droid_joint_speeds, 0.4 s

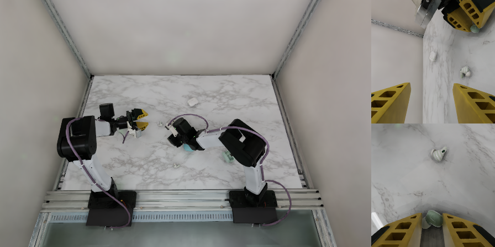R joints 50 113 56 11 1 -1, 313 52 17, 46 51 -73, 75 -66 1, 25. L joints 7 106 43 19 72 115, 362 177 103, 31 -92 -21, -36 9 -93, 52. Camera -167 -6 951, 51 -1 -86, -1 -100 1

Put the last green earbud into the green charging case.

[0.21, 0.01, 0.18, -0.32, 0.57, 0.73, 0.78, 0.08, 0.01, 0.01, -0.01, 0.02, 0.02, 0.46]
